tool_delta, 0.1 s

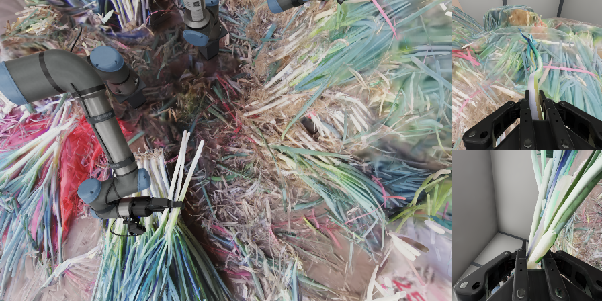R -129 904 8, 99 -15 3, 15 95 -27, 22. L 487 792 853, 66 53 53, 62 1 -78, 21. Camera 1342, 4 97 23, 100 -4 0

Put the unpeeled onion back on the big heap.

R500500500500500500499 L476499513500496500499
